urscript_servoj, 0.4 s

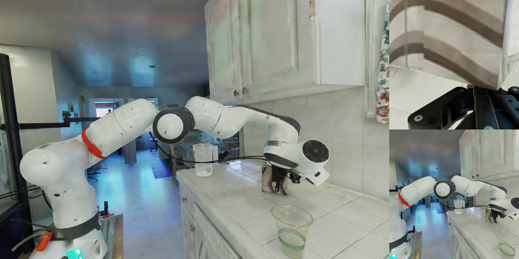R joints -19 62 -2 -57 74 124 -15, 869 -141 99, 62 61 -50, 38 32 87, 0. Camera 141 -602 388, 44 90 -7, 89 -44 -7
servoj([-0.3326, 1.0798, -0.0301, -0.9893, 1.2957, 2.1602, -0.2558])
rq_move(255)

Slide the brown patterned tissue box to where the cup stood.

servoj([-0.3190, 1.1148, -0.0178, -0.9272, 1.2187, 1.9646, -0.3480])
